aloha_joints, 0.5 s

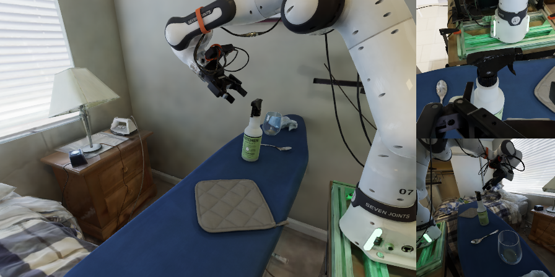R joints -13 32 0 -74 -7 51 -3, 442 -130 238, -82 10 -56, 15 99 -5, 87. Camera 181 589 429, 44 -80 -42, -88 -48 -1
[-0.220, 0.558, 0.003, -1.295, -0.127, 0.893, -0.056, 1.00]

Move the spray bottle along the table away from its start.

[-0.222, 0.580, 0.004, -1.261, -0.132, 0.868, -0.074, 1.00]
